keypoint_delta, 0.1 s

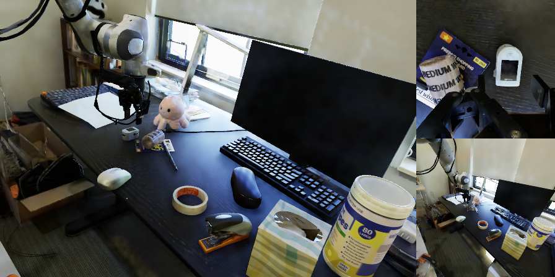R -215 405 926, 0 100 -2, -81 2 59, 57. Camera 483, 6 43 90, 99 -15 0

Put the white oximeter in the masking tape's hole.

R493502497501500499497499508
